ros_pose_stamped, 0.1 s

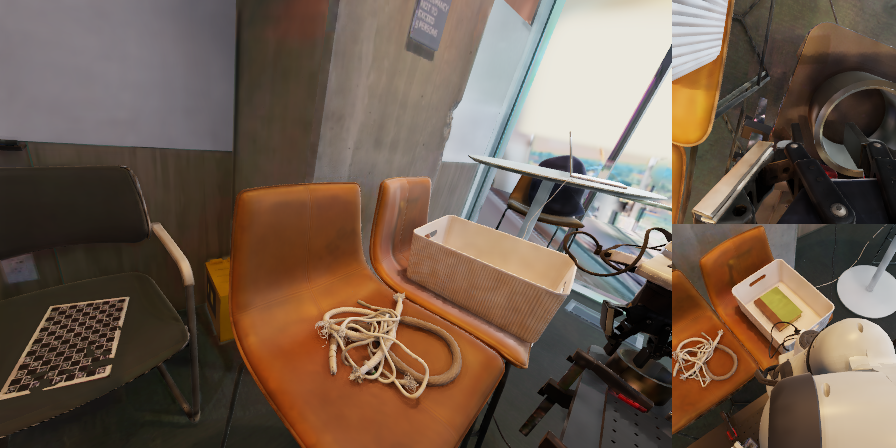R 307 -184 54, 0 0 -100, -92 -39 0, 41. Camera 393 546 398, 68 -62 -39, -61 -78 16
pose: {position: {x: 0.3068, y: -0.1837, z: 0.0536}, orientation: {x: 0.835, y: -0.550, z: 0.001, w: 0.000}}
gripper: {position: 0.0414}

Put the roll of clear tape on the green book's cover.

pose: {position: {x: 0.3102, y: -0.1858, z: 0.0395}, orientation: {x: 0.831, y: -0.557, z: 0.002, w: 0.001}}
gripper: {position: 0.0413}
